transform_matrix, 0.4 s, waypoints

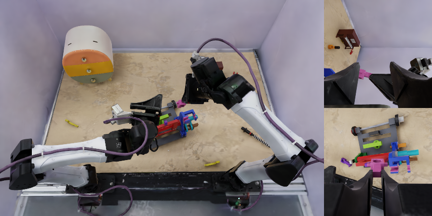R 258 -83 288, 55 34 -76, 17 -94 -30, 14. L 232 25 302, 99 -8 -13, 13 -10 99, 52. Camera -162 13 966, 49 -1 -87, -1 -100 0
right matrix: 0.816 0.174 0.552 0.258 -0.033 -0.938 0.345 -0.083 0.578 -0.300 -0.759 0.288; gripper: 0.014
left matrix: 0.097 0.125 0.987 0.232 0.991 -0.102 -0.084 0.025 0.090 0.987 -0.134 0.302; gripper: 0.052

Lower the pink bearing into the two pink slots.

right matrix: 0.821 0.340 0.459 0.244 0.297 -0.940 0.165 -0.116 0.487 0.001 -0.873 0.252; gripper: 0.000
left matrix: 0.105 0.135 0.985 0.232 0.990 -0.104 -0.091 0.025 0.090 0.985 -0.145 0.302; gripper: 0.053
